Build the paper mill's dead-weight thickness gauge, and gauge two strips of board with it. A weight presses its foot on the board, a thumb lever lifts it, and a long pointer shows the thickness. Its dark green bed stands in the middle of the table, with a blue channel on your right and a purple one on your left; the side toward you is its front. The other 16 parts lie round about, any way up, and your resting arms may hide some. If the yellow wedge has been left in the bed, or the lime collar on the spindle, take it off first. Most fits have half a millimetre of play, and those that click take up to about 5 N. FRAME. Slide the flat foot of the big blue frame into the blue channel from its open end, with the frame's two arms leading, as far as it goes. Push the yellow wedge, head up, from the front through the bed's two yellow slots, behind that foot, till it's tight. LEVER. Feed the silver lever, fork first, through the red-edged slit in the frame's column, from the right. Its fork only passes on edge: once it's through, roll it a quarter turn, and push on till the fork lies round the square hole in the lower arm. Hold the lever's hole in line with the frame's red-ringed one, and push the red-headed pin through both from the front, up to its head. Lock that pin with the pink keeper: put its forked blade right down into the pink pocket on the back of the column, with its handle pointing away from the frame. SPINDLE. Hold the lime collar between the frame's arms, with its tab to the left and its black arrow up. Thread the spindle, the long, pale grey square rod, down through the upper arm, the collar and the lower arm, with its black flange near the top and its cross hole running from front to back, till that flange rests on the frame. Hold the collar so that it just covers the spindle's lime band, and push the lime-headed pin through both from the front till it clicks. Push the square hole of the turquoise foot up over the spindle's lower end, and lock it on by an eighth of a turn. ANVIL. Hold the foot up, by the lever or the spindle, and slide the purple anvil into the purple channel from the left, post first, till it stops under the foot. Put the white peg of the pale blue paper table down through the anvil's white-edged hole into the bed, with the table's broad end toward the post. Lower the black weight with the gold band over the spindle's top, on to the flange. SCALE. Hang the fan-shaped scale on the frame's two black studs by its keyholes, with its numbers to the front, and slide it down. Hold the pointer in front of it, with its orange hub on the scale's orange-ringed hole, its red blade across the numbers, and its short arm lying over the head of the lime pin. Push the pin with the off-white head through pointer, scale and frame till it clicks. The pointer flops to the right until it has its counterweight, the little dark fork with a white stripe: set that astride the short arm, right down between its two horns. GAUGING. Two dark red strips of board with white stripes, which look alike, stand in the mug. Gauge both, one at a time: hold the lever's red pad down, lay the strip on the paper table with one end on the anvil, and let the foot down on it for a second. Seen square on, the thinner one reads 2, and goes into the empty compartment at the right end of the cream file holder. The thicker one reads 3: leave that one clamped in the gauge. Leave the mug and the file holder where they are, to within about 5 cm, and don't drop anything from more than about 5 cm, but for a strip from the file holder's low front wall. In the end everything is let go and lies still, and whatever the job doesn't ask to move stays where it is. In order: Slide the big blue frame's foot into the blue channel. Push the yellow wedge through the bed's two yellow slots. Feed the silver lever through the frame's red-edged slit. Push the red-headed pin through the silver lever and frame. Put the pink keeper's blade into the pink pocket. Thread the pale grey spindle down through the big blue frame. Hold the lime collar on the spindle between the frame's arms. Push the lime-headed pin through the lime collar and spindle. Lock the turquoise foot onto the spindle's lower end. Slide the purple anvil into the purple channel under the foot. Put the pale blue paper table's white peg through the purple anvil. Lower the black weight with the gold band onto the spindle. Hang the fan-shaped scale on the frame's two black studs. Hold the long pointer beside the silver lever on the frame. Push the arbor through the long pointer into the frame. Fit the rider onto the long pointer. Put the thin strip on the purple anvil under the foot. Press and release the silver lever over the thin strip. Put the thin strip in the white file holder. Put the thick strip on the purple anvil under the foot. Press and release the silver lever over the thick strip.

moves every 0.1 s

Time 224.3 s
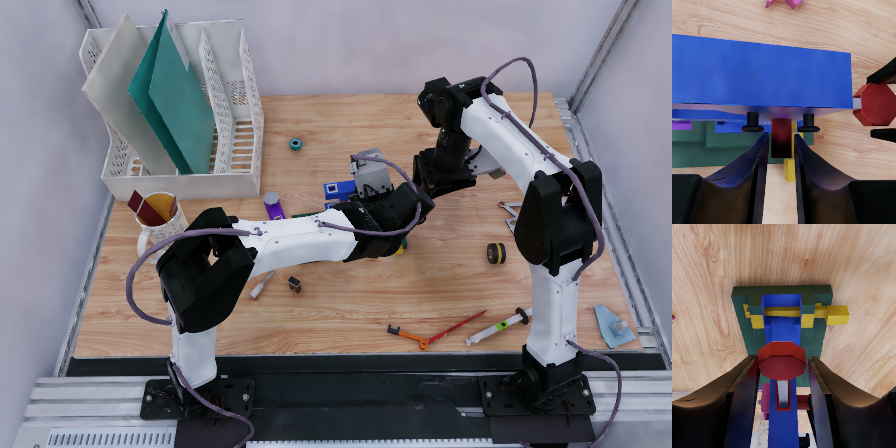C558 R540701392500600496514496401034 L522701390499553585596477515014

L500499504
L500499504
L500499503
L501499503
L501499502
L501499502
L501499502
L501499502
L501499502
L501499502
L501499502
L501499502
L501499502
L500498503
L499498505
L499498505
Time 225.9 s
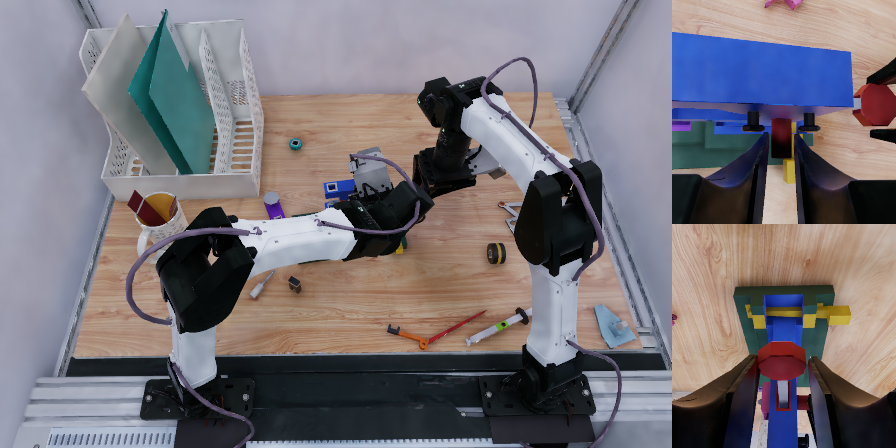C558 R540701393500600496514496401034 L522701390499553585596477515014

L500498504
L500498504
L499498504
L499498504
L499498504
L499498504
L500498504
L499498504
L499498504
L499498504
L499498504
L499498504
R500500498499500500519 L499498504
R501500497499500499519 L500498504
R502495496498500499518 L499498504
R501489501 L499498503
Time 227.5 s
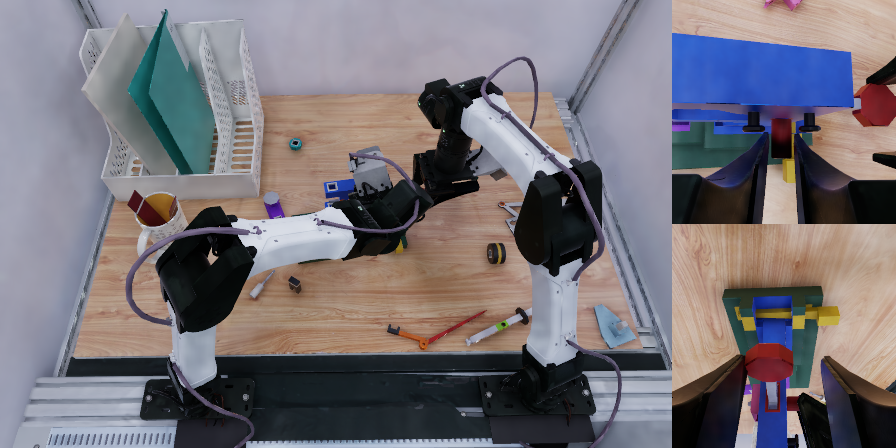C558 R541701391501600493515493401052 L522701390500553585596476515014

R500479502 L499498503
R501469501 L499498503
R500466502 L499498503
R499471505 L499498502
